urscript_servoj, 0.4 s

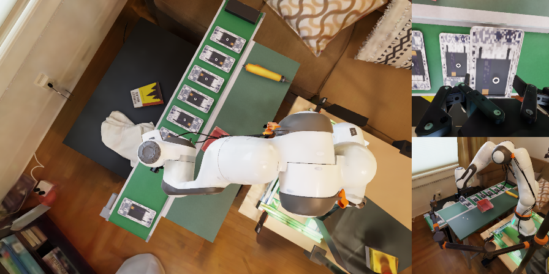R joints 30 28 -1 -117 4 147 20, 533 294 363, 1 4 -100, -9 100 4, 80. Camera 374 217 1407, 5 -8 -100, -85 -52 0
servoj([0.5201, 0.4889, -0.0188, -2.0335, 0.0712, 2.5585, 0.3472])
rq_move(27)

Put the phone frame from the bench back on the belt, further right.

servoj([0.5826, 0.6682, -0.0385, -1.8668, 0.0411, 2.5436, 0.4333])
rq_move(142)
